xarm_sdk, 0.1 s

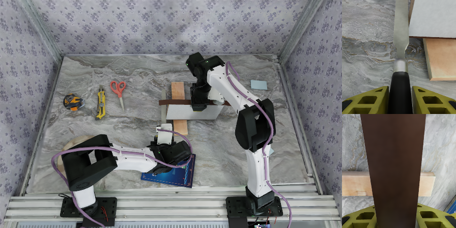R 376 -100 126, 1 12 -99, -100 -5 -1, 22. L 263 30 59, 82 3 -57, 3 -100 -2, 20. Camera -144 3 971, 49 0 -87, 0 -100 0
right.set_servo_cartesian([376.0, -99.7, 126.3, -179.2, 6.7, -86.9])
right.set_gripper_position(201)
left.set_servo_cartesian([262.7, 30.2, 58.8, -177.9, -55.0, -0.2])
left.set_gripper_position(187)

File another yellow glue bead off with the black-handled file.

right.set_servo_cartesian([379.4, -96.6, 117.3, -179.8, 6.3, -88.0])
right.set_gripper_position(0)
left.set_servo_cartesian([242.1, 39.5, 41.6, -178.9, -51.4, -3.4])
left.set_gripper_position(0)
